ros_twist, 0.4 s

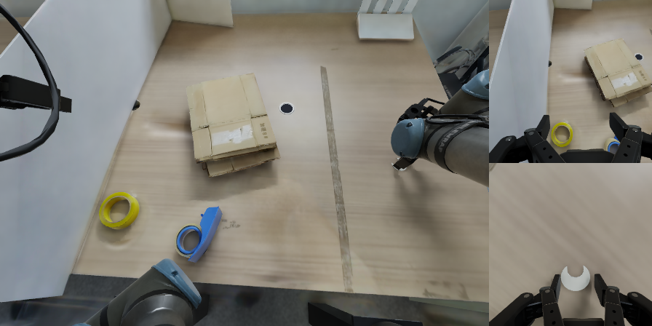R 508 -431 22, 0 0 -100, 70 -72 0, 52. L 373 361 414, 48 1 -88, -2 -100 -2, 88. Camera 155 15 677, 44 7 -89, 7 -100 -5

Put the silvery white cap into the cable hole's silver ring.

right_twist: {linear: {x: -0.002, y: 0.001, z: -0.008}, angular: {x: 0.00, y: 0.00, z: 0.00}}
right_gripper: {position: 0.052}
left_twist: {linear: {x: 0.000, y: 0.000, z: 0.000}, angular: {x: 0.00, y: 0.00, z: 0.00}}
left_gripper: {position: 0.088}
